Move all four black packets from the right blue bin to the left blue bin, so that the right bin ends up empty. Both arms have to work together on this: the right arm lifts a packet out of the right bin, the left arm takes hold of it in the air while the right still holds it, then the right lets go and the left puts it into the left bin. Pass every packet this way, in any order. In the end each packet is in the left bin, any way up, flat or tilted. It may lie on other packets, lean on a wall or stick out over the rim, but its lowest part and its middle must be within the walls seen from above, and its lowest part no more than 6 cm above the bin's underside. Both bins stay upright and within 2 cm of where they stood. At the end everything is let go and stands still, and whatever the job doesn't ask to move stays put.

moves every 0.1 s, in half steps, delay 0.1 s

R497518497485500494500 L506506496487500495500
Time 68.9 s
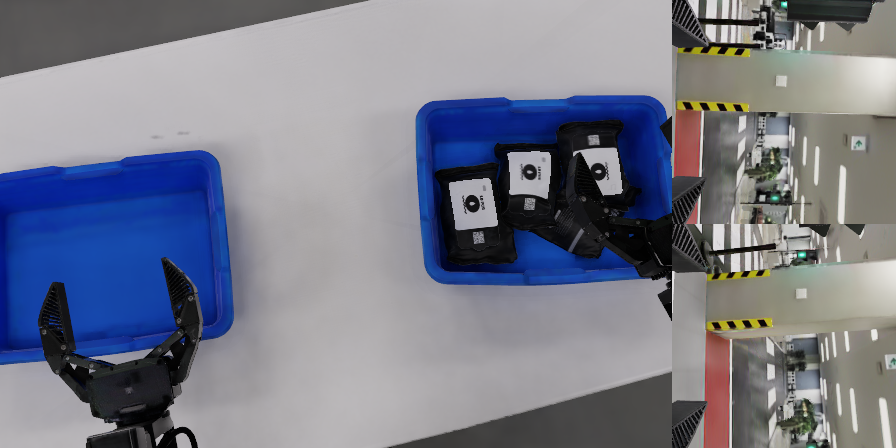C574 R569699337462498592592506538104e598690193 L441702304478483596598498522104e477692164

R494538493470502488500 L513514490473502492500
R491536490469502486500e562482501 L518508486471502491500e470482445
R489536489467500485500e572480513 L517508485472502489500e452482451
R486540486466496483500 L525508486471506491500
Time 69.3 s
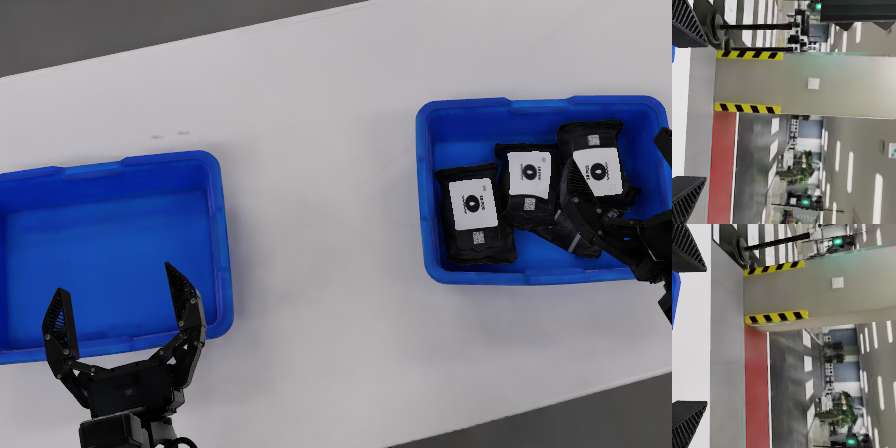C574 R569709336465524590594506535104e603688194 L443706302478505597597496522104e474690158

R487536490467498485500 L523510485471504491500
R487532495466500487500 L520508486471502491500e458492486
R488528498469500486500e522500560 L516506487471502491500e443496497
R488526498471500487500e516502569 L521506491471504491500
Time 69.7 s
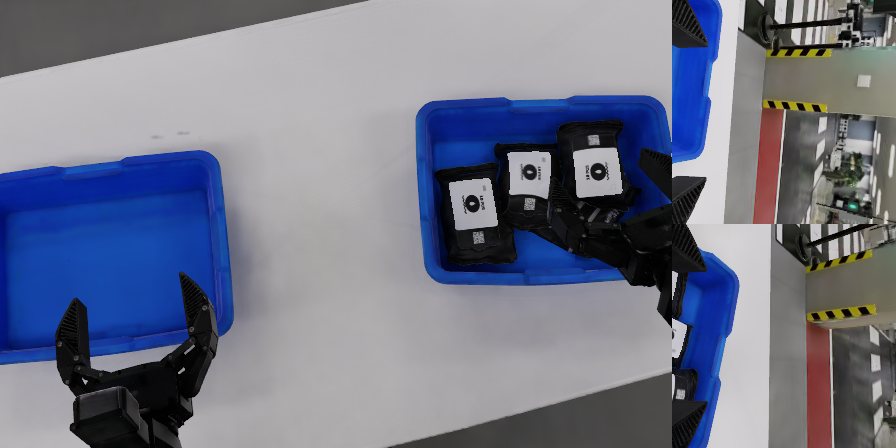C574 R567719333469551580594506532104e608688202 L447710299481529594597493522104e468688155

R490530498469500486500 L516502493473502492500
R487528499469502486500 L508496497483500493500e466506521
R489528502468502488500 L505494498489500496500e459502516
R485532501468500490500 L506502496487502499500
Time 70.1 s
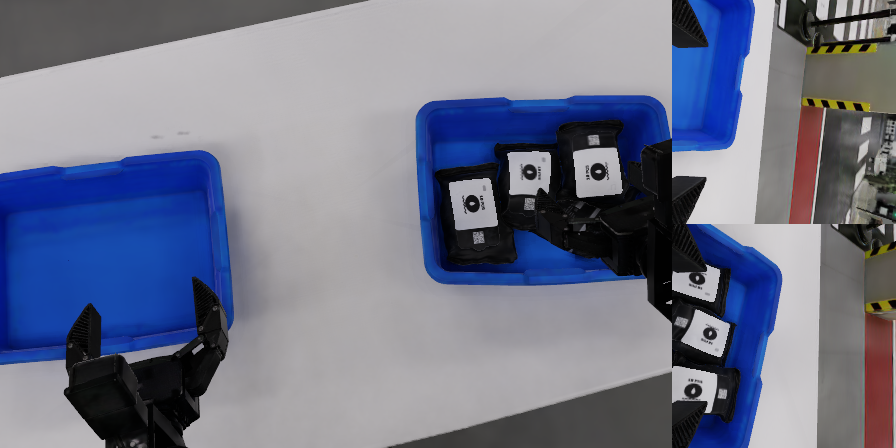C574 R566729330477573564595503530104e606689216 L450712297484545588597491522104e462689158

R488530504468502488500e465498589 L504498500490502498500
R486514508483500493500e483494560 L502496501
R492510510487500495500 L500496500494500498500e477500510
R497522497479502492500 L503502497493500497500e473500513
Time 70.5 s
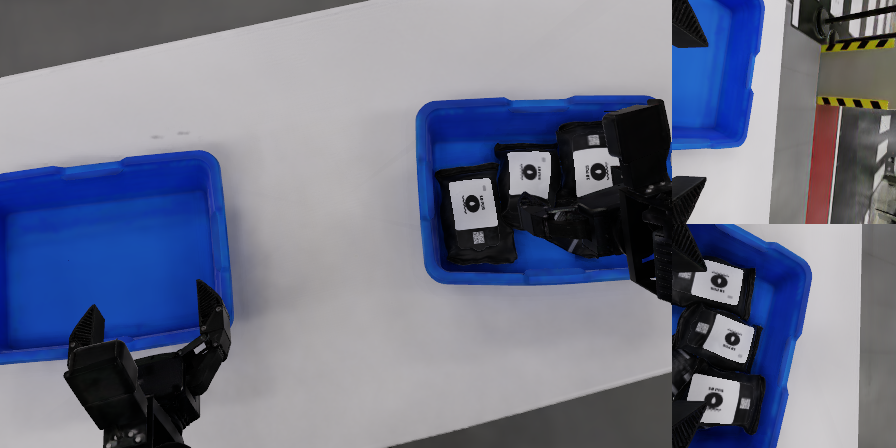C574 R565734329483584551596501529104e602689230 L451712296486551585597490522104e460690161

R491518501481500493500 L497496501496500500500
R507516505488500493500 L500498500496500499500
R503512503489500496500 L502498501494500498500
R498514499489500496500 L503500499493500497500e483502515
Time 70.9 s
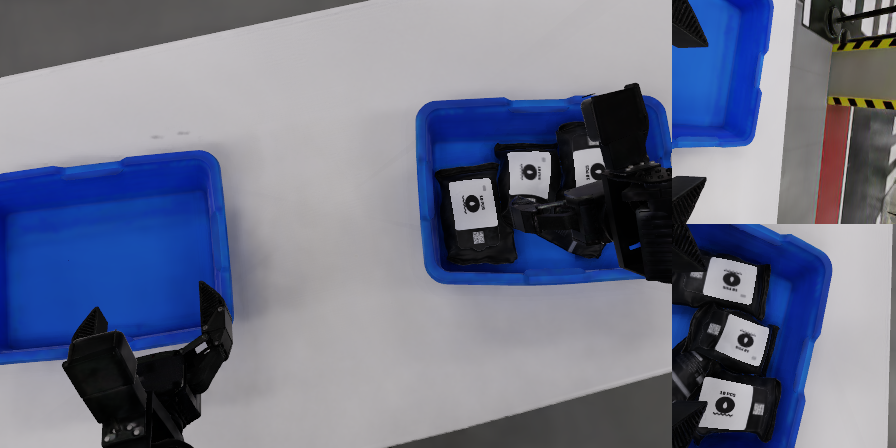C574 R563738329486590541596502529104e602686238 L451713295486555583597491522104e457690164

R502514501490502494500 L503498499494500498500e479500515
R498510499491500495500
R500508500493500497500e510484525 L501504498493500497500
R500508500491500496500e510484525 L504506495487500495500
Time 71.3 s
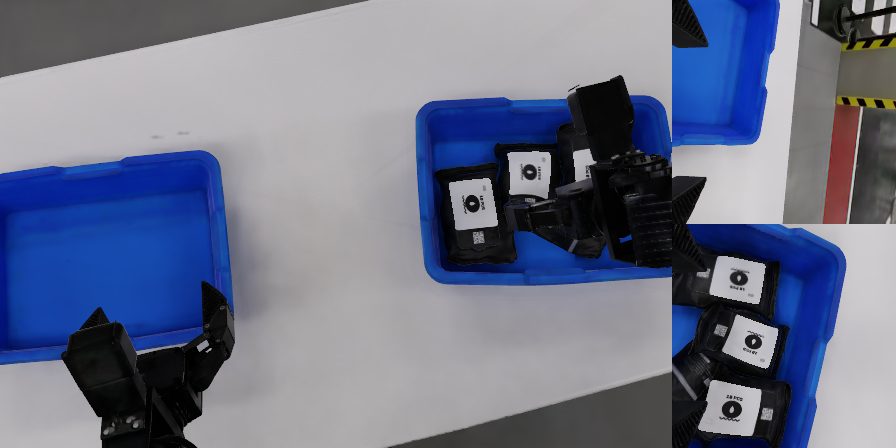C574 R563740328489593535596501528104e603684243 L452713295488559580597490522104e455691167

R504506501495500496500 L499498502494500498500e494504521
R500500504 L498494506e483498504
hold
hold
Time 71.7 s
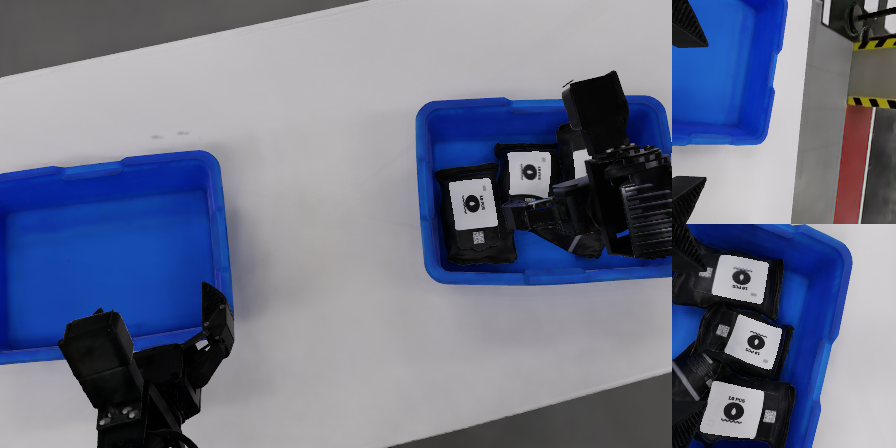C574 R563741328490594533596500528104e604682245 L452713295488561578597490523104e455692170

hold
hold
R498510521500512500494 L516502504501502487494
R497520542502524501494 L530502505501506477494
R491526550501530503488 L531502508500506472488
